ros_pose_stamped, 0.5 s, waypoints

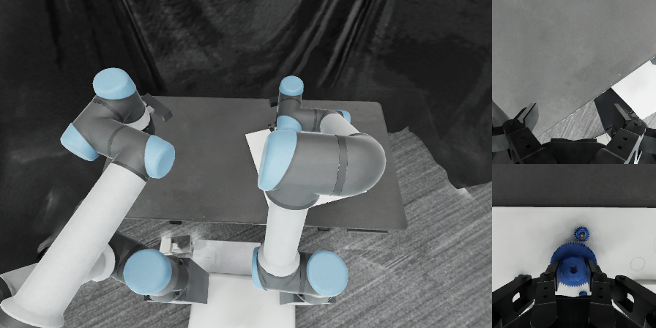R 551 -171 56, 0 0 -100, 28 -96 0, 31. L 332 252 310, 1 1 -100, -65 -76 -1, 85. Camera -92 -42 1046, 46 2 -89, 1 -100 -2
right_pose: {position: {x: 0.5514, y: -0.1707, z: 0.0563}, orientation: {x: 0.990, y: 0.140, z: 0.000, w: 0.001}}
right_gripper: {position: 0.0310}
left_pose: {position: {x: 0.3317, y: 0.2524, z: 0.3098}, orientation: {x: -0.938, y: 0.346, z: -0.004, w: 0.004}}
left_gripper: {position: 0.0849}

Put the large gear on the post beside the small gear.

right_pose: {position: {x: 0.5517, y: -0.1707, z: 0.0516}, orientation: {x: 0.990, y: 0.140, z: -0.001, w: 0.001}}
right_gripper: {position: 0.0000}
